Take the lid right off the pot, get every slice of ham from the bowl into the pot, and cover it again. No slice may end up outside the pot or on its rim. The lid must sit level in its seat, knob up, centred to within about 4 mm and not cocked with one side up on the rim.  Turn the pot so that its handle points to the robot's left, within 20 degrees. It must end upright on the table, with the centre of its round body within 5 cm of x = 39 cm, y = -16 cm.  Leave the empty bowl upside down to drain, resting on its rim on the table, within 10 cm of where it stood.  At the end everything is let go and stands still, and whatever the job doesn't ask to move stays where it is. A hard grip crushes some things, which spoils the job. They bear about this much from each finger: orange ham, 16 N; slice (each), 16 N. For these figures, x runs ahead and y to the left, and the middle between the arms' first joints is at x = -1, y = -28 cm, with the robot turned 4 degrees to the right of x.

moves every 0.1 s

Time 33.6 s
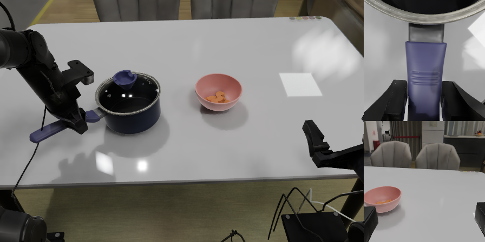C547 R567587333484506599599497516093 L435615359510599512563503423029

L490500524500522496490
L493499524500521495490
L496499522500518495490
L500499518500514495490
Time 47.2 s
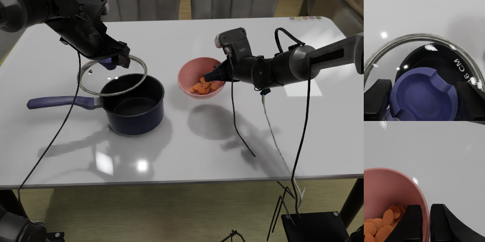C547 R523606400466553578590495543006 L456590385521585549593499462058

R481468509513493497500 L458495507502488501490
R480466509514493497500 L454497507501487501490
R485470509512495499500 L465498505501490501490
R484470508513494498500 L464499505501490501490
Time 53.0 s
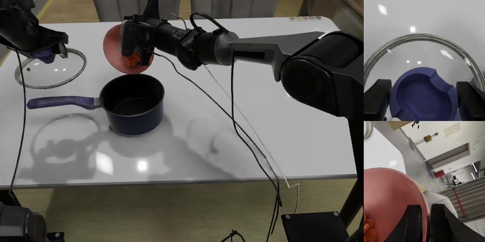C547 R465577405429515569517408536006 L418588390501584554600500498058

R486491469522490488500
R487492469523490489500
R487493468523490489500
R488494468523490489500
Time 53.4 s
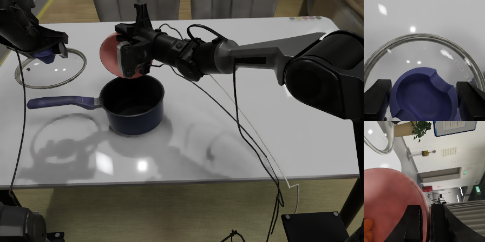C547 R461578396423510563500401516006 L418588390501584554600500498058

R490496468523491490500
R492497468524491491500
R494498468524492492500
R495499468525493493500
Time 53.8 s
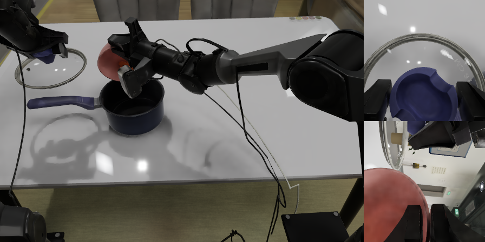C547 R459580387417505555488401491006 L418588390501584554600500498058

R496499468525493493500
R498500469526494494500
R499501470526494494500
R499500479518497496500
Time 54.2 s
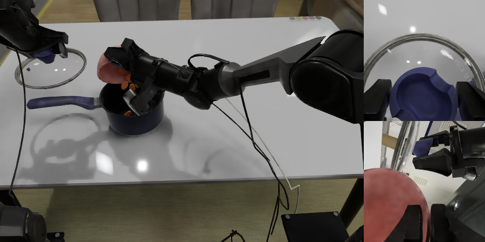C547 R458582379413499549483407467006 L418588390501584554600500498058

R500500482517497497500
R502501483516498497500
R502502483516498497500
R501501488512499498500
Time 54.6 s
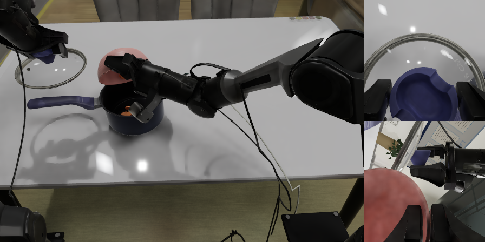C547 R459583374411494544481415451006 L418588390501584554600500498058

R500501489510499499500
R500502490509500499500
R501504489509500498500
R501505490509500497500
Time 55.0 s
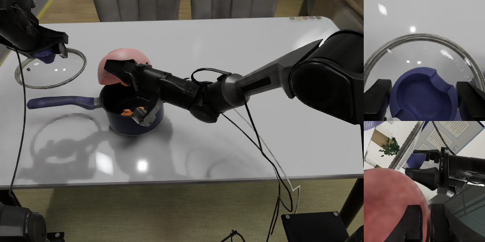C547 R460583370410490542481421441006 L418588390501584554600500498058

R500505492507500498500
R500504493506500498500
R500504493506500498500
R499504494504500498500
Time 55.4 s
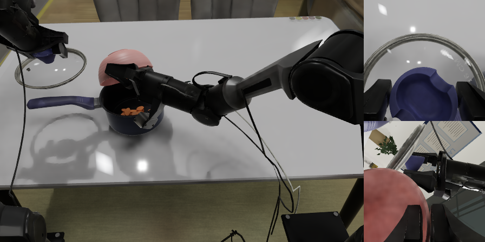C547 R460584369409489540481425436006 L418588390501584554600500498058

R499503496503500499500
R499503497
R499503498
R499504499
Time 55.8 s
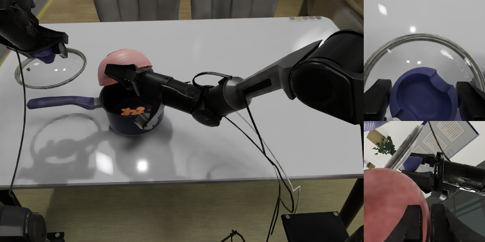C547 R460583368409488539482426435006 L418588390501584554600500498058

R499504499
R499504499
R499503500
R500502501
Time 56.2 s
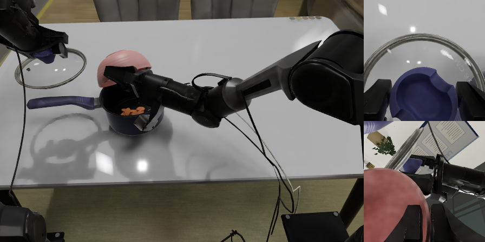C547 R460584367409489539481427434006 L418588390501584554600500498058

R500502502
R500502501
hold
hold
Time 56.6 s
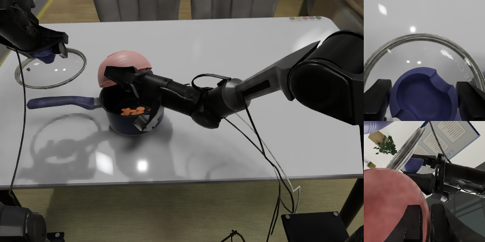C547 R460584368409489539481427435006 L418588390501584554600500498058

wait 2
R504499505500501499500
R508498510499502499500
R516496521498504497500
R525494531498505495500
R524493530498505496500
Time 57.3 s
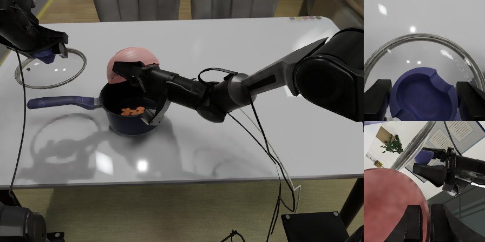C547 R465585374410493544475426437006 L418588390501584554600500498058

R525490531498505496500 L504500500500501500490
R525488532498505496500 L507500499500502500490
R528487536498505495500 L510501499501503500490
R522489528499504497500 L509501499
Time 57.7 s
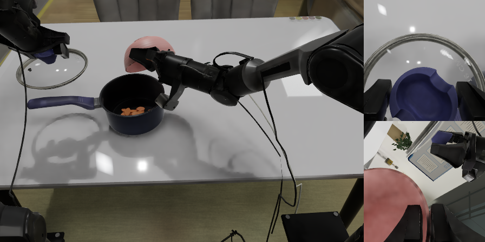C547 R472583383412498548469426441006 L419589390501585553600500497058

R522495528499505496500 L519501498500505500490
R524500530498506496500 L529499497501508500490
R527503535498507495500 L536499496501510499490
R529511537497507495500 L541500495501512500490
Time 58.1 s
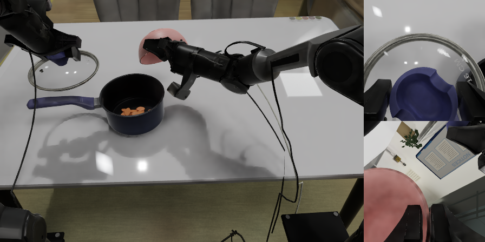C547 R480583392415502553463427443006 L428589389506585553599500489058

R527520536497507494500 L544500495501513499490
R526527534497507494500 L547501495501514499490
R519520525497506495500 L534500496501510499490
R520520525497506496500 L534500495500509499490
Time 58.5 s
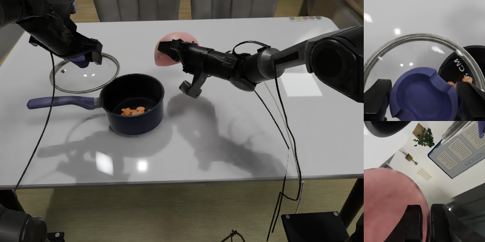C547 R487591400419508557456427448006 L440590388513585552597500476058

R521521527498506496500 L537500495500510499490
R523524530498506496500 L542500495501512499490
R521520526498506496500 L535500495501510499490
R519516523499505496500 L530501496500508499490
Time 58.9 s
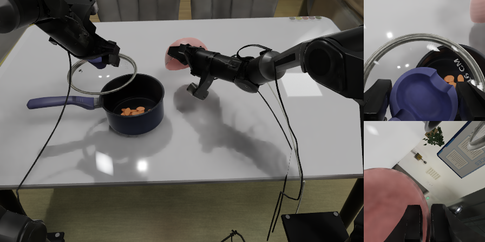C547 R492599407422513561451427453006 L451590387519584551594500465058

R516512520500504496500 L526502496500507499490
R515511519500504496500 L525502497500507499490
R514510517500504497500 L521502498500506499490
R513507515500504497500 L518502498499505500490
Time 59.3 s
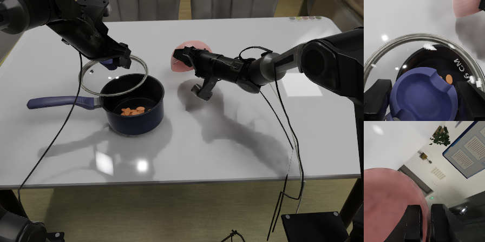C547 R495604411424515563448428455006 L458591386522584549591500459058

R511504513500503497500 L515502499499504500490
R509501510500503498500 L511501500
R509501510500503498500 L509501500500502499490
R509501510500503498500 L510501499500502499490
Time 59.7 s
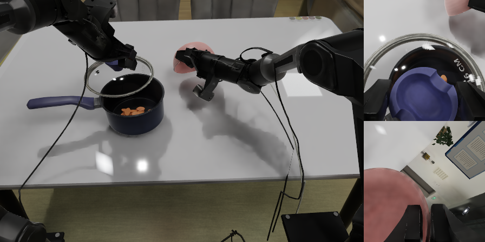C547 R497606413425517564447428456006 L461591386523584549590500456058

R510502511500503498500 L511500499500503500490
R511502512500503498500 L512501499500503499490
R509500510500503498500 L509501500
R508499508 L505500501
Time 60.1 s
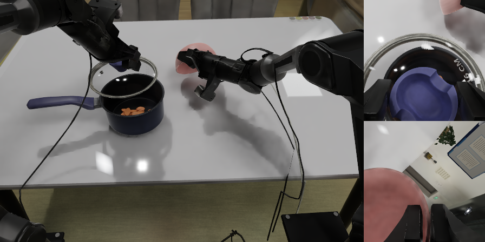C547 R498608414426518564445428457006 L463591385525584548589500454058

R506497506 L504500501
R506496506 L504499501
R506496506 L504499501
R506496506 L504499501
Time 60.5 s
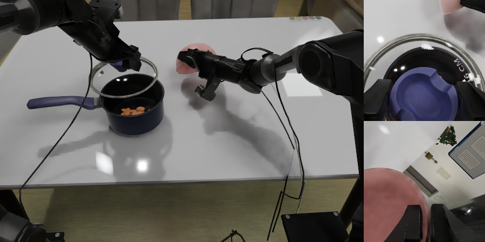C547 R498608415426518565445428457006 L464592385525584548589500454058

R505496505 L503499500
R503496503 L502500500
R501496501
R500496500
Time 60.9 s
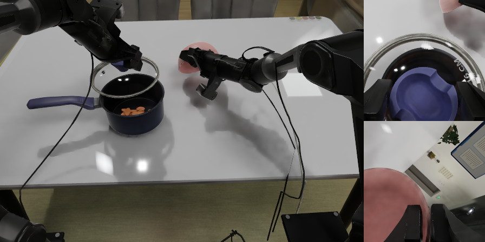C547 R500608416427519566443429458006 L464591385526584548589500454058

R500497500
R500497500
R500498500
hold
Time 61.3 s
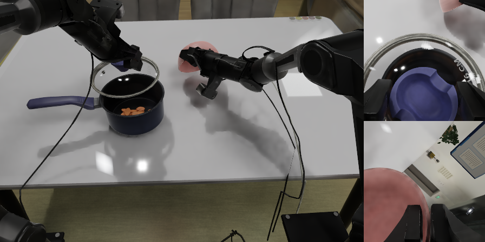C547 R500607416427519566443429457006 L464591385526584548589500454058

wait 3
R503503497 L500501500
R507507494501499500500 L500503499
R511510489500500501500 L501506499
R513512485 L502510498
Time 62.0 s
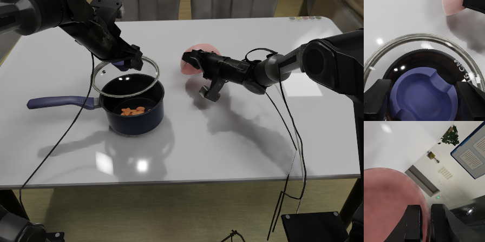C547 R502609414427519565443429457006 L465592386526583549589500454058

R516511481497501503500 L502515496
R518509479494503504500 L502518495
R522512477490505505500 L503519495
R524516476486506505500 L503519496
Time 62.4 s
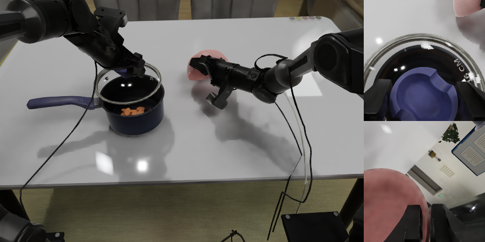C547 R507609408428519567445426462006 L466596385526584549589500453058

R524519476483508506514 L502517496
R524522476480509508509 L502516496
R521524478478511507517 L501514497
R518522481479512507512 L500513497
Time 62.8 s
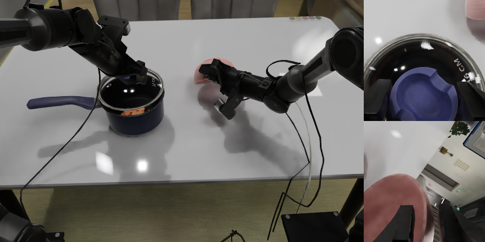C547 R514611401433526570448417481023 L467601384526583549589500453058

R515521485479512506520 L500511498
R513521486479512505514 L499510498
R511521486479512507520 L499509498
R511521485479513508514 L499509497
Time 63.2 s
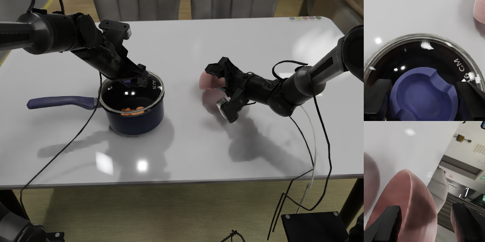C547 R519613398441534574454412504048 L467603384526583549589500453058

R511520486479513510521 L499509497
R510519488480513511515 L499508497
R506518490484509508507 L499506497
R504516492486509509518 L499506497
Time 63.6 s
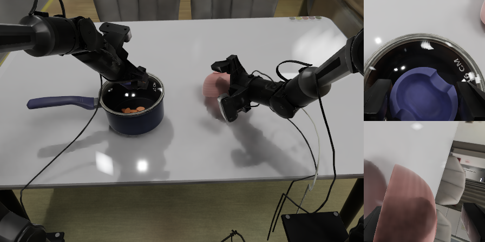C547 R523613396447539576465409522066 L467604384526583549589500454058

R504514492486509510517 L499505498
R503514493487508509509 L499505498
R504514494487508510511 L499504497
R505515494487508511511 L499504497
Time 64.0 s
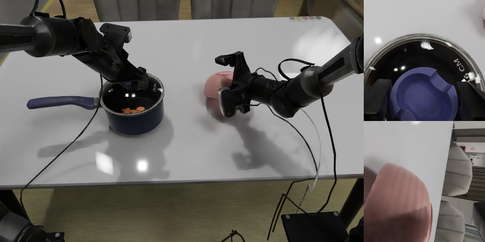C547 R525612396451540578480408534089 L467604384526583549588500453058

R505516494488508510506 L499503497
R503517494490505506500 L499503497
R501517494493503502500 L499503498
R500517494494501500500 L499502498
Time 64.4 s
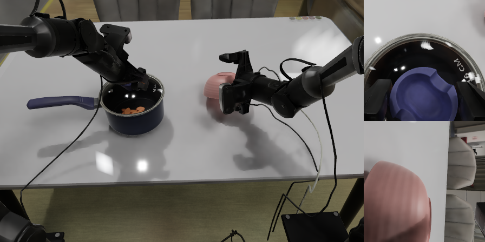C547 R526612396453540579489409540092 L467605384526583549588500453058

R499517493495500500500 L499502498
R498518493495499499500 L499502498
R498518493495499499500 L500502498
R497515495496499499500 L499502498
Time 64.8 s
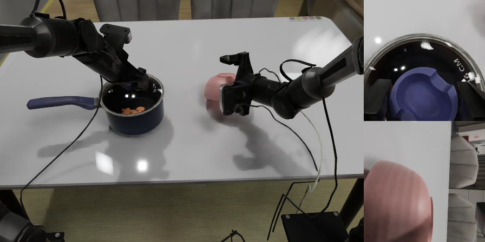C547 R526613395453541578489410541092 L467605384526583549588500453058

R498512496497499500500 L500502498
R499508497 L500502498
R500504499 L500501499
hold
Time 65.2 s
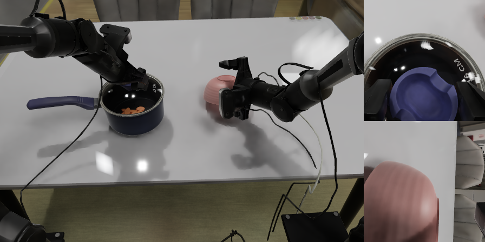C547 R526616394453544577489411544092 L467605384526583549589500453058

hold
hold
hold
hold
hold
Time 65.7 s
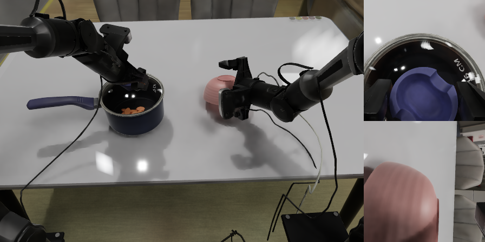C547 R526616394453543577489411544092 L467605384526583549589500453058

hold
hold
hold
R504501501496505505500 L500501499499500501514
R508501501493510511500 L500501499499500501513
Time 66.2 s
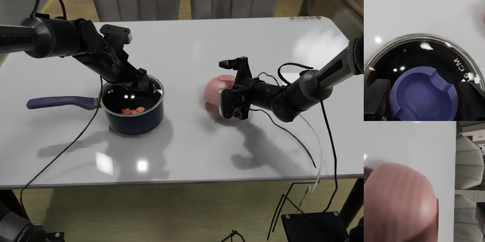C547 R526616394453543577492411545092 L467605383526584548588500453065

R511502501490513515500 L500500500499500500512
R514503501488516518500 L499498502
R514503501488516518500 L498494500501500500507
R514503501488516519500 L497490498501500500505
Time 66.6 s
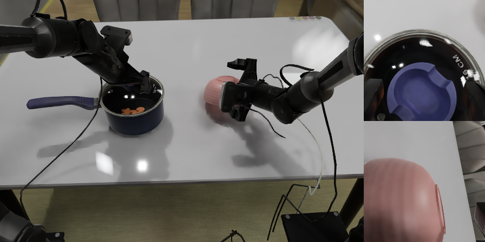C547 R529617394457545579515418555092 L467606382525585547588500453076

R514503500489516519500 L495483493501500499508
R514504499489516519500 L493476489502500499506
R514504498489516519500 L489475482503499499508
R513504498489516519500 L485477475504497499505
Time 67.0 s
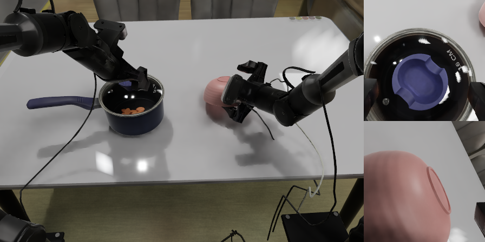C547 R532619394462546580537429559092 L465600379526584548588499453085

R513504498490516518500 L481483468505496499505
R512504497491515517500 L479488464506495498500
R509503497493512513500 L482492471505496498500
R508502497494511513500 L482493472506495497500
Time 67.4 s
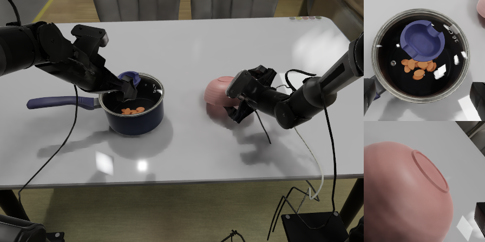C547 R536621393467548581560445558092 L459595366525581553590500456090

R507503497494511513500 L482492471507495497500
R506503496494510512500 L483493473507495497500
R506504495493511514500 L483494472507495497500
R507506493492513516500 L482494471507495496500
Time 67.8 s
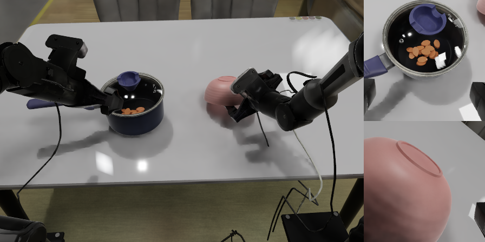C547 R539623392470550582574458552092 L453592356525576560592501461090

R507508491491514518500 L486496477505496497500
R507508490491515519500 L490498484503497498500
R506509488491514519500 L495501493
R506510486490514519500 L498503499
